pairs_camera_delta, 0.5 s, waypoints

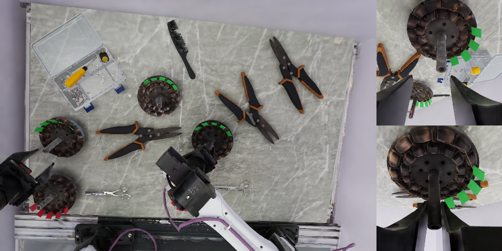R 64 71 719, 17 -27 95, -55 -83 -14, 16. L -405 97 629, -7 -28 96, -63 -74 -26, 50. Camera 804, 8 11 -99

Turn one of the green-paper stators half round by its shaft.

R: position x=+24 y=-10 z=-17 rotation rx=-7.0 ry=-11.9 rz=-0.8 grip=-16 | L: position x=-2 y=-16 z=-1 rotation rx=+2.4 ry=+3.3 rz=-2.5 grip=+1
